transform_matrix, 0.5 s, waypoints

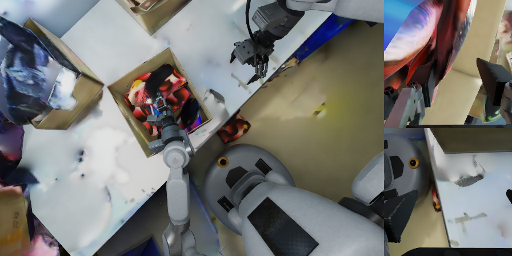R 426 -259 297, -5 44 -90, 97 -20 -15, 98. L 602 -20 171, 80 -37 -46, 48 -5 87, 47. Camera 372 -6 926, 5 -1 -100, -69 -72 -3
right matrix: 0.246 0.968 -0.048 0.426 0.877 -0.201 0.437 -0.259 0.413 -0.150 -0.898 0.297; gripper: 0.098
left matrix: 0.351 0.481 0.803 0.602 0.927 -0.054 -0.372 -0.020 -0.136 0.875 -0.465 0.171; gripper: 0.047

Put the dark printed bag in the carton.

right matrix: 0.246 0.968 -0.048 0.426 0.877 -0.201 0.437 -0.259 0.414 -0.149 -0.898 0.297
left matrix: 0.350 0.481 0.804 0.561 0.926 -0.050 -0.374 0.009 -0.140 0.875 -0.463 0.208
